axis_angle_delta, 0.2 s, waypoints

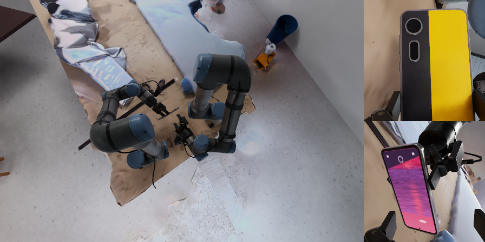R 105 -35 173, 94 6 -32, 31 -49 82, 87. L 169 7 129, -87 -33 -36, -21 -40 89, 79. Camera -56 13 1163, 13 -8 -99, -50 -87 0

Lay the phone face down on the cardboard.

right position: -1.8 -0.3 0.0; rotation: 0.05 -0.99 -0.10 0.4; gripper: 8.8
left position: 0.4 -0.2 -2.5; rotation: -0.25 -0.91 -0.33 19.1; gripper: 3.9
